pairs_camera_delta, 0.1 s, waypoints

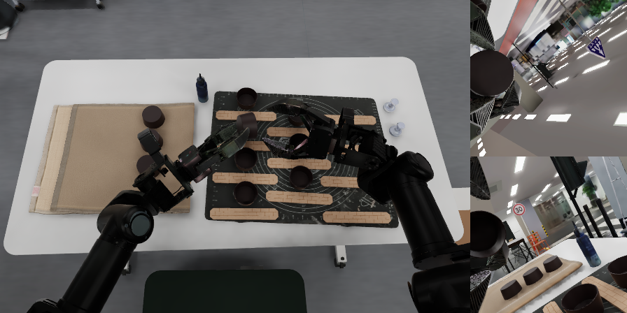R 60 -77 758, -94 -25 24, -5 77 63, 84. L 21 -67 744, 80 -59 5, 28 31 -91, 58. Camera 854, 2 -38 -93

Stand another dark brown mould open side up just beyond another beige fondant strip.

R: position x=-12 y=+0 z=+0 rotation rx=+0.0 ry=-0.1 rz=+0.1 grip=-1 | L: position x=+11 y=-1 z=+3 rotation rx=-0.1 ry=+0.0 rz=+0.0 grip=-10
